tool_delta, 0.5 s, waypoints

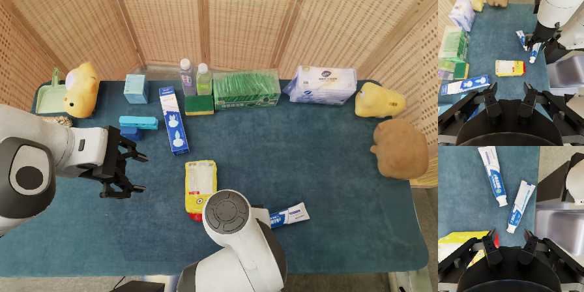R 37 713 13, 7 99 -8, 0 -8 -100, 67. L -183 573 146, 50 87 1, 2 0 -100, 63. Camera 831, 1 93 35, 100 -1 0

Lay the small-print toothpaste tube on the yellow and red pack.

R518519498499498524499 L516470526502519498492
